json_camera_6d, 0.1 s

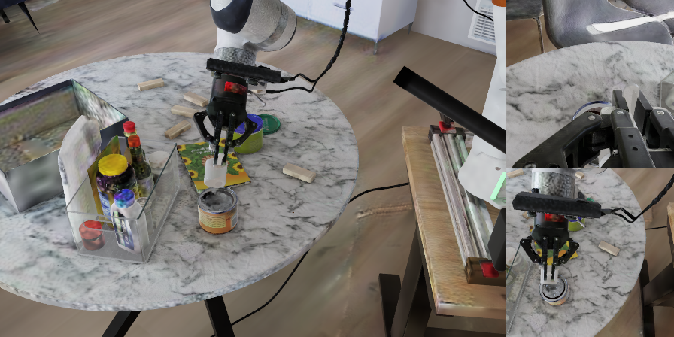R -65 -19 1074, -12 98 -18, -98 -15 -15, 13. Camera 814, -1 -79 -62
{"arm": {"position": [-0.065, -0.019, 1.074], "rotation": [0.172, -0.160, -0.972, -0.977, -0.152, -0.148], "gripper": 0.013}}

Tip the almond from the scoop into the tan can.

{"arm": {"position": [-0.082, -0.003, 1.048], "rotation": [-0.058, -0.286, -0.957, -0.983, -0.152, 0.105], "gripper": 0.000}}
